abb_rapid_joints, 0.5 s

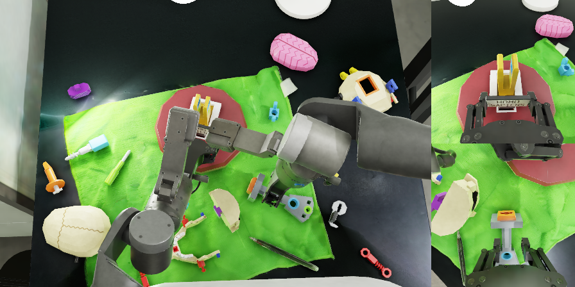R joints 71 38 -103 -111 96 65 -30, 294 -84 51, 4 9 -99, 91 -41 0, 31. L joints 18 11 31 -110 -9 27 18, 401 43 60, 83 -24 -51, -28 -96 0, 58. Camera 105 19 891, 30 -1 -95, -3 -100 0
T_ROB_R: MoveAbsJ [71.2,38.2,-103.0,-111.0,96.0,64.6,-29.8], vmax, fine, tool0;
T_ROB_R: g_MoveTo 31.4;
T_ROB_L: MoveAbsJ [17.7,11.4,31.5,-109.5,-9.4,26.8,17.8], vmax, fine, tool0;
T_ROB_L: g_MoveTo 57.6;

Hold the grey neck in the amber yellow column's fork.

T_ROB_R: MoveAbsJ [71.4,37.9,-103.1,-111.1,96.1,64.5,-29.3], vmax, fine, tool0;
T_ROB_R: g_MoveTo 30.1;
T_ROB_L: g_MoveTo 15.9;
